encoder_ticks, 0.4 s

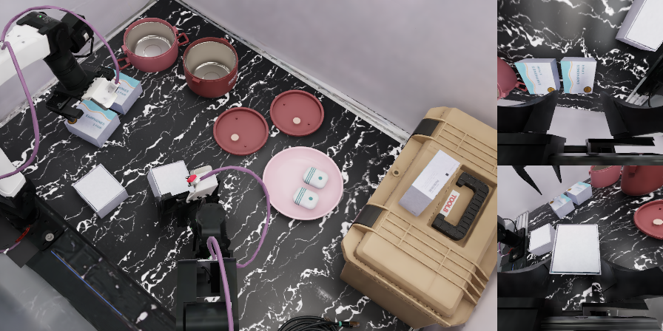R joints 42 103 30 60 -28 11, 254 42 74, 33 92 -20, 89 -37 -27, 83. L joints 15 93 77 -75 17 94, 275 361 114, 5 -30 -95, -98 -19 0, 91. Camera -17 -356 1131, 37 27 -89, 63 -77 3
2528,3215,2395,2731,1735,2177,83,2213,3110,2920,1194,2240,3120,91

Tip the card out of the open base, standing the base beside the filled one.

2511,3248,2439,2772,1698,2517,78,2214,3114,2919,1196,2243,3119,92
